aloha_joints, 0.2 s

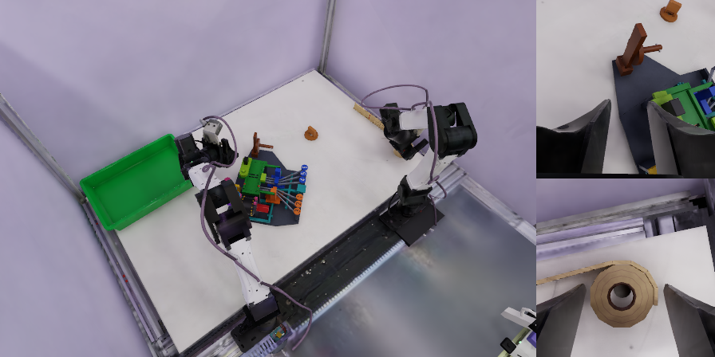R joints -28 85 37 -26 45 69, 180 -506 30, -17 -72 -68, -98 22 0, 87. L joints -9 123 92 -5 58 18, 496 85 135, 28 -91 -31, -90 -36 25, 43. Camera -167 411 1055, 45 -33 -83, -60 -80 0
[-0.162, 2.155, 1.601, -0.083, 1.021, 0.308, 0.50, -0.483, 1.482, 0.640, -0.448, 0.793, 1.206, 0.99]

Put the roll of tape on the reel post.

[-0.162, 2.155, 1.601, -0.083, 1.021, 0.308, 0.51, -0.485, 1.494, 0.628, -0.421, 0.763, 1.190, 1.00]
